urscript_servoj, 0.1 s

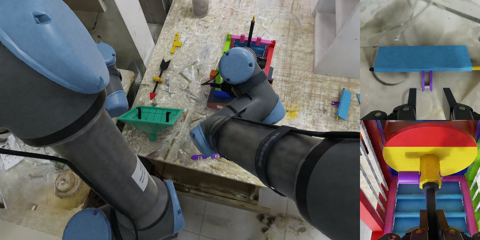R joints -43 -114 -120 -9 58 -136, 607 -8 228, 66 -8 -75, 10 100 -2, 10. L joints -56 -110 -134 -19 115 -72, 384 496 133, -14 42 -90, 96 29 -1, 27. Camera 91 7 885, 36 21 -91, 23 -96 -13
servoj([-0.7494, -1.9909, -2.0949, -0.1579, 1.0068, -2.3753]) # right
rq_move(225) # right
servoj([-0.9736, -1.9166, -2.3340, -0.3258, 2.0117, -1.2562]) # left
rq_move(177) # left

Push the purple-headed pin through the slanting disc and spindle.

servoj([-0.7552, -1.9993, -2.0879, -0.1514, 1.0092, -2.3808]) # right
rq_move(255) # right
rq_move(176) # left
